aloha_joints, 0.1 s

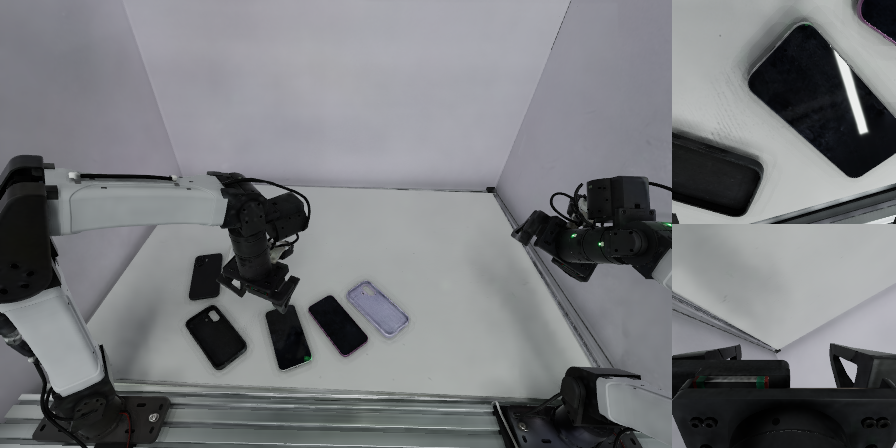R joints -1 50 43 -38 -3 32, 272 -399 202, 70 4 -71, 36 84 40, 99. L joints -53 98 76 -68 0 -30, 188 154 126, 1 0 -100, -39 -92 0, 95. Camera -198 11 652, 76 0 -65, 1 -100 2
[-0.927, 1.718, 1.333, -1.184, -0.003, -0.523, 0.96, -0.019, 0.874, 0.749, -0.660, -0.047, 0.550, 1.00]

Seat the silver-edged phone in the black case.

[-0.942, 1.753, 1.383, -1.200, -0.001, -0.818, 0.96, -0.019, 0.874, 0.749, -0.660, -0.047, 0.550, 1.00]
